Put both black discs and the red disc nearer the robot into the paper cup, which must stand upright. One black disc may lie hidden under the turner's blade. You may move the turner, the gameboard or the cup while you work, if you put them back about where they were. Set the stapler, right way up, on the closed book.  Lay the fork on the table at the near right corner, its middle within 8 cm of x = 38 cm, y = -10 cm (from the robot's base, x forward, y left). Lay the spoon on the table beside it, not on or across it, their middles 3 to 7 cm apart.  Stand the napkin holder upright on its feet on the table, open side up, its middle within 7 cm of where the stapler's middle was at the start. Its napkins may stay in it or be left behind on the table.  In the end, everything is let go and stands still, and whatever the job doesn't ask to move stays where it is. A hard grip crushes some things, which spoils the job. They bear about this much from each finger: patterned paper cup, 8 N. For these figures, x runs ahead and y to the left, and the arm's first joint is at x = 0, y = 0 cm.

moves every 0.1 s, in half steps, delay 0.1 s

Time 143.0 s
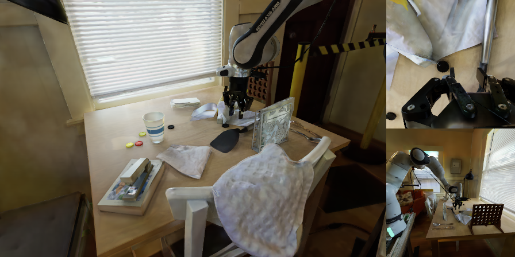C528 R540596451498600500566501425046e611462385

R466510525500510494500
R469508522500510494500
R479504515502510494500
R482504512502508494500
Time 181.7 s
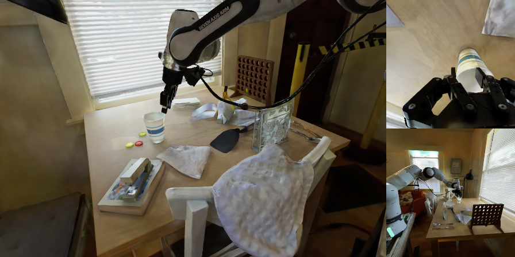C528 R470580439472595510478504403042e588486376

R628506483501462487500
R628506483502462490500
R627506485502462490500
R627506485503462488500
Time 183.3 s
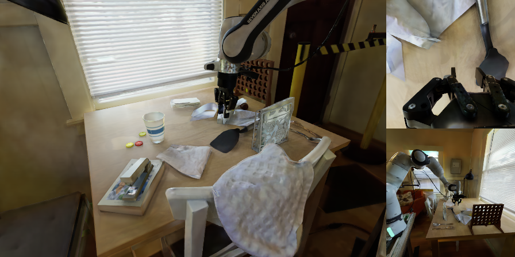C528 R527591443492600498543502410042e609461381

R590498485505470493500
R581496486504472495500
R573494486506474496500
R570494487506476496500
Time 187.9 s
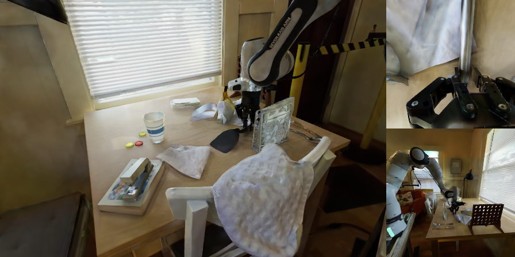C528 R553608444501600501567500426025e612461385

R497500497497500501479
R497500497499500502479
R499500497500500500479
hold
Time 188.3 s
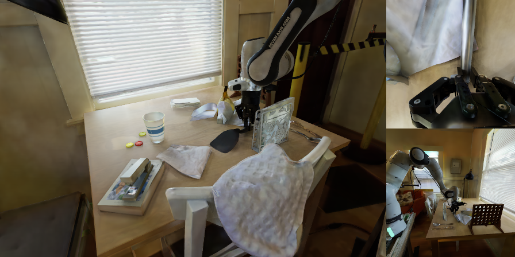C528 R552608444500600501567500426021e612461385

hold
hold
hold
hold
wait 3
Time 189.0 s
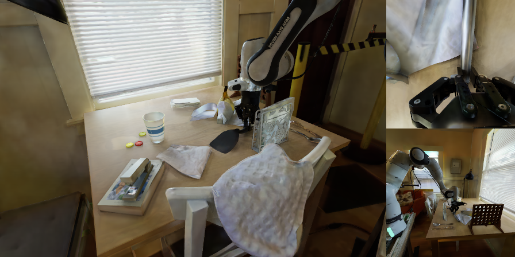C528 R552608443500600501567500426021e612461385

R502482501
R502462501
R502446501
R504432502
R509440499
R513452499
R516468498
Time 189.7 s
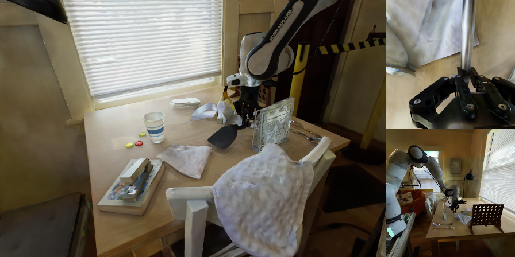C528 R550602444499600501567502426021e614459383

R519480497
R519484497
R519484497
R516484498
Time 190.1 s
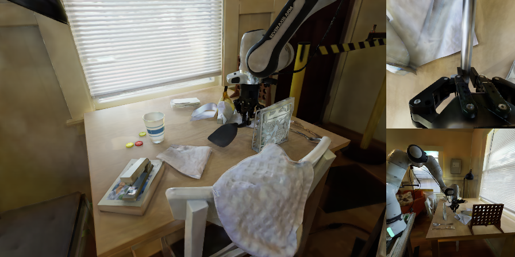C528 R551601444499600501567501426021e615458383

R512484496
R508488497
R506494496
hold
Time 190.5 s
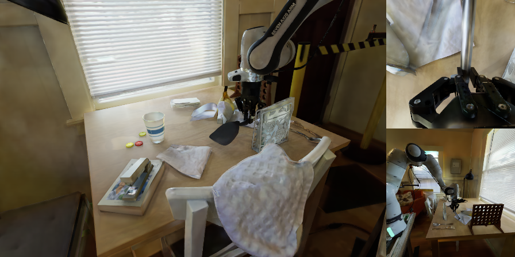C528 R552599443500600501567500426021e616457382

hold
R499504502
R497504503
R497504503
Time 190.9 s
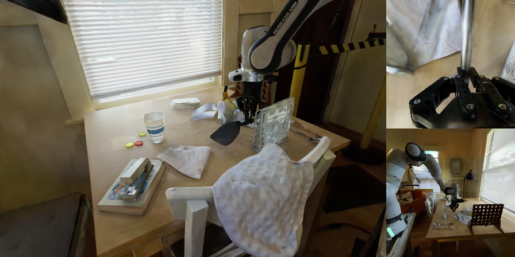C528 R553599443501600500567500426021e616456382

R497504503
R497502503
R497502503
R497502503
R497502503
R496504526500510500490
R493504549500522500490
R491504574499534502490
R489508591497542501490
R487510596496546500490
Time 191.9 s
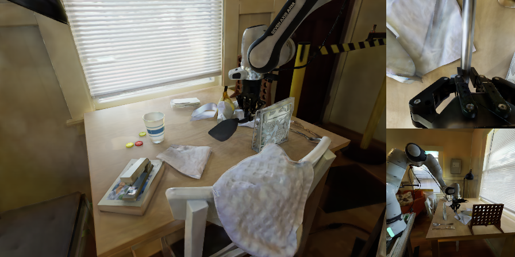C528 R553598449501600502559502419021e616458383

R485514591496544500490
R482514570496534500490
R480522554495528502490
R482528544495524502490
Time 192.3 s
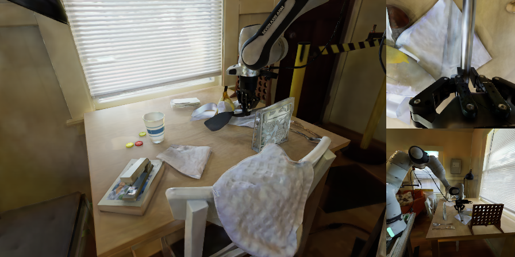C528 R553598461501600503542502409021e613462387

R484530539495522502490
R486526529495516502490
R488528519493510501490
R487528510493506501490
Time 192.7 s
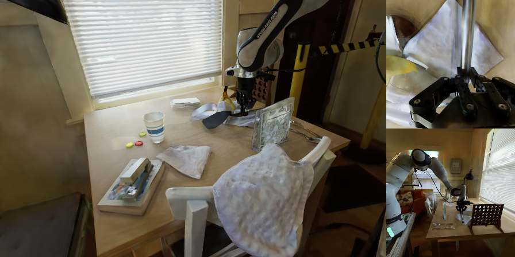C528 R553601466501600503533503406021e611465389

R489528506493504501490
R490528504495502502490
R490526503494502504490
R488526504494502504490
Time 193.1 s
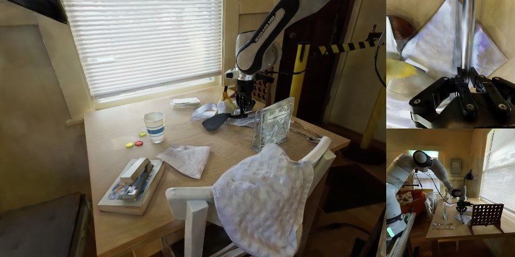C528 R553604467502600503532502405021e609467391

R488526504496502505490
R487522505496502505490
R485518505496502505490
R484514507496502505521
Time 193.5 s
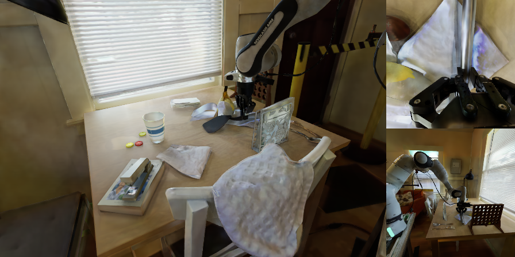C528 R553606466503600502532501405021e609468391

R484512507496502505521
R485510505496502505521
R488512504496502505514
R490512503496500505506
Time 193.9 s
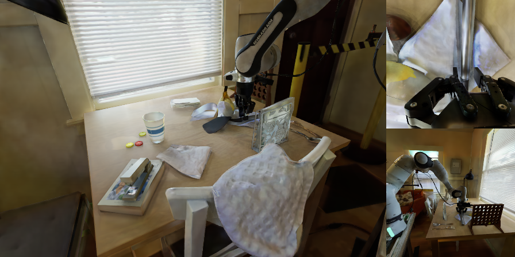C528 R552606467502600502531501405039e608469391

R493512501
R496508500
hold
hold
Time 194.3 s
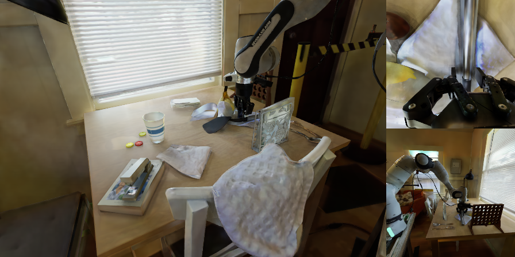C528 R551607467501600500531500405041e608470393

R499496497
R501496498
R502496496
R503496497
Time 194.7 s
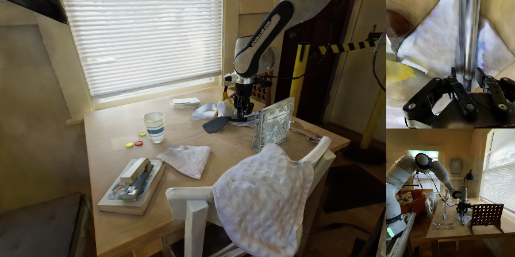C528 R551608467500600500532500405041e608471393

R503496497
R503496497
R503496497
R503496497
R503496497
R503496497
R503496497
R503498497
R503498497
R503500497
R503500497
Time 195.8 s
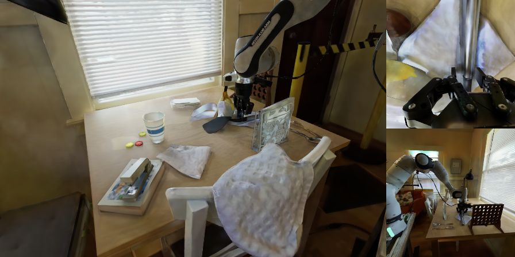C528 R551607467500600500532500405041e608471393

R503500497
hold
hold
hold
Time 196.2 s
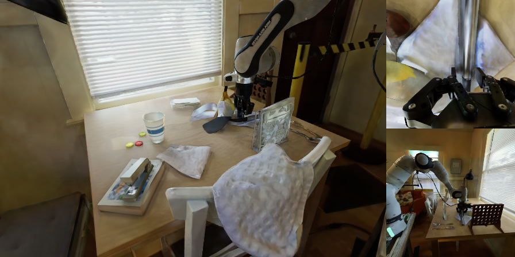C528 R551607467500600500532500405041e608470393

hold
hold
hold
R500476500
R500454500
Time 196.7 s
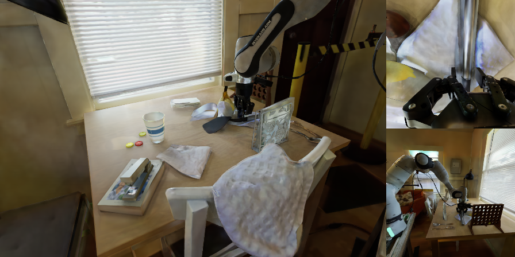C528 R551607467500600500532500405041e609470393

R500426500
R503408499
R507400499
R510400497
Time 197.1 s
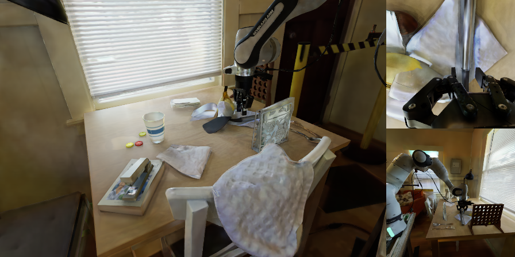C528 R550598467499600500532500405041e611466391

R512402496
R512406496502500494500
R513408499502502494500
R512408503502504494500
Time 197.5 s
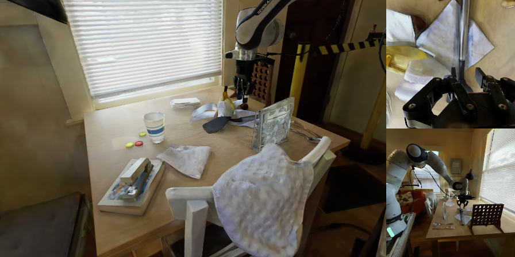C528 R550583467498600499533500405041e616459387

R517412516504514495500
R521414528504522495500
R526426547505534498500
R530436564505544498500
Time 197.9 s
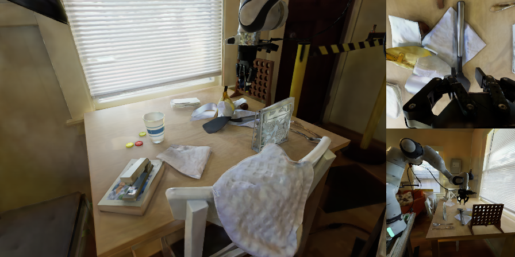C528 R552569468497600499527500404041e621454383

R532448576505552498500
R530458581504556500500
R526462584504558502500
R524464583503558503500
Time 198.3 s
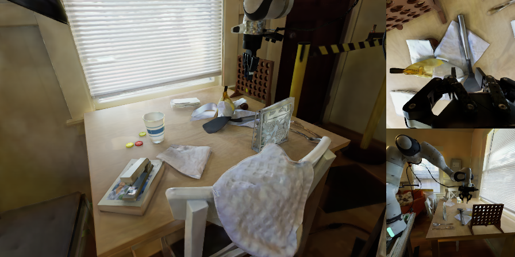C528 R557561477496600502504502400041e624453383

R524466585503558503500
R523468587503558503500
R520470590503558503500
R519472592503558503500
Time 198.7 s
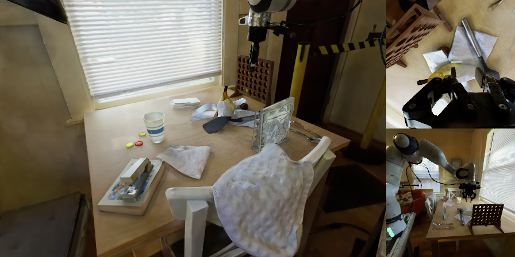C528 R563555487493600505477503403041e625453385

R518474594503558503505
R518474594503560503505
R518474594503560503505
R518474594503558503500
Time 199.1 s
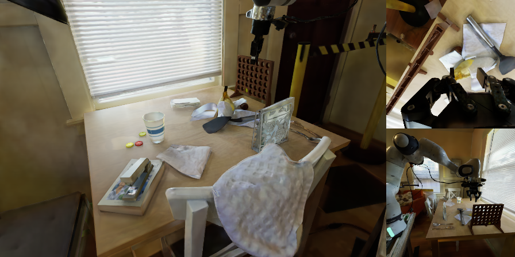C528 R568549497491599508451503413047e625454387

R518474594501558503500
R519476592501556503500
R508486575502542501500
R506490569503538499500
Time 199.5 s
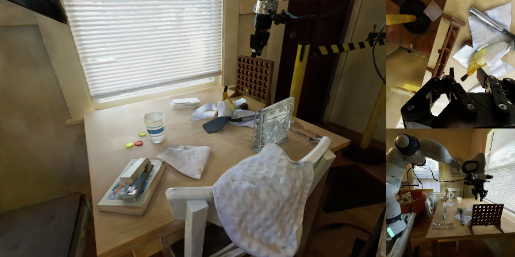C528 R573544507490599511430501429047e625456391

R503492562501534498500
R502492559501534498500
R503492555501530498500
R503496551501526498500
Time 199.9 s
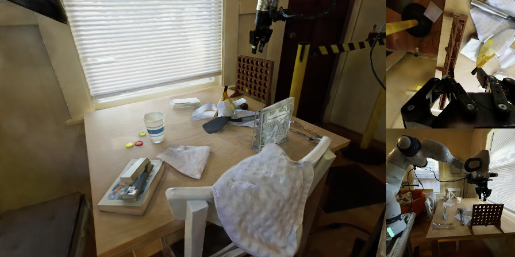C528 R575541513490599513419500441047e624459393

R501498546501522498500
R498500542501520498500
R497502540502518496500
R498502538502518496500
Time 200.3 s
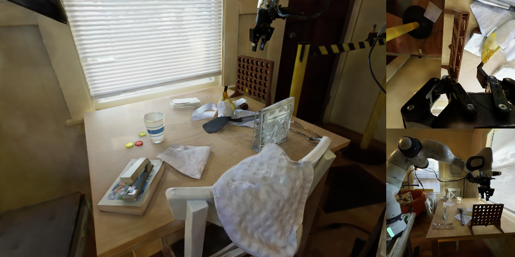C528 R577539517490599514414499448047e624460395

R498502536502518496500
R496504531502514496500
R495506528502510496500
R493508523502506496500
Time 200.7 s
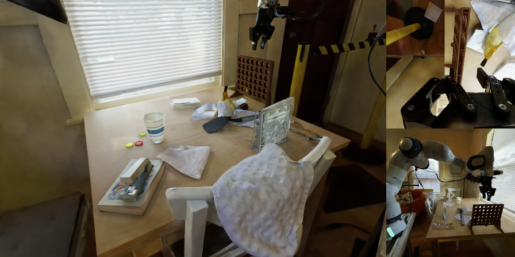C528 R578538519491598516412499453047e623461396

R492510520500506496500
R492510520500506496500
R492510520500506496500
R492506520
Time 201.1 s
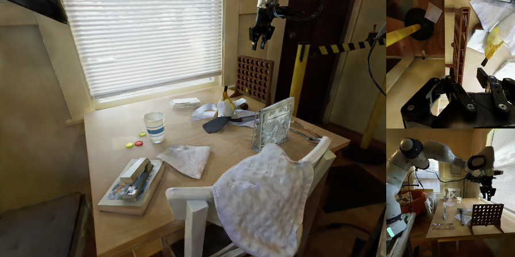C528 R578539520492599515411500455047e623462397

R492502519
R493494512
R496492505
R500490500
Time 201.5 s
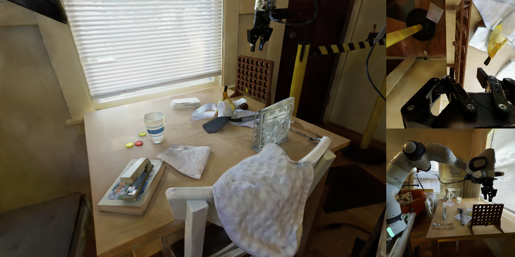C528 R577540522494599516410501456047e621465399

R502494496
R502496496
R502500494
R502500494
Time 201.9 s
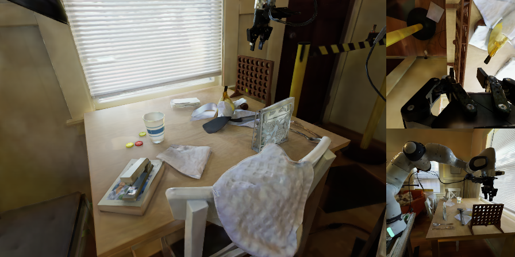C528 R576539523494599516410502456047e621465399

R500500494
R500500494
R500500494
R500500494
R500500494
R500500494
R499518497
R500536500
R498556506499500502500
R493570512
R490576520
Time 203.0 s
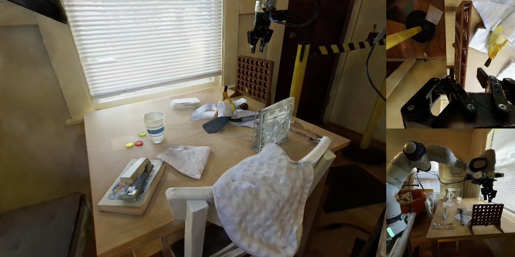C528 R577543521494599514410500457047e621466399

R490578524
R489566526506498500500
R492552525506498500500
R493532523506496500460
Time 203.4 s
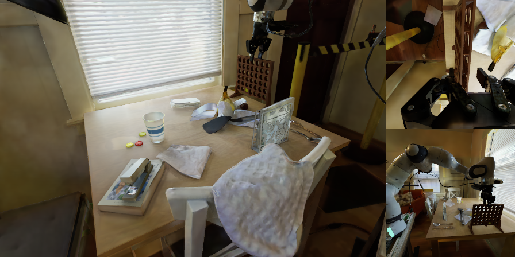C528 R576553522494599514409500458047e619468401

R494518519506496502460
R495508517504496502460
R496506516504496502464
R494506515504496502473
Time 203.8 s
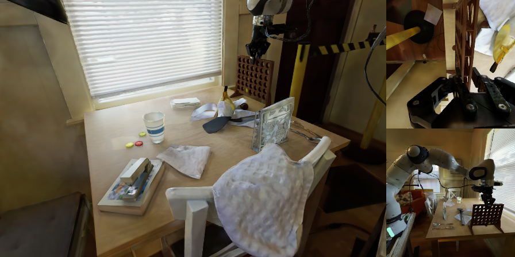C528 R576555523494599514409500459022e619469401

R494506515504496502482
R494506515504496502485
R493506512504496502485
R494506510503498499485
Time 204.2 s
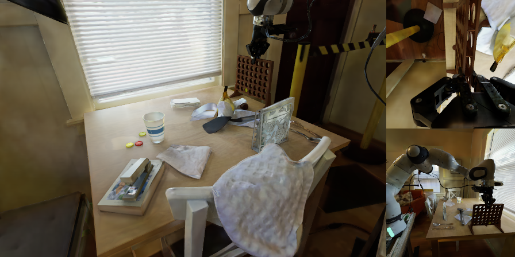C528 R576555524493599515409500457015e619469402

R495506507
R498506506
R498506506
R498506504
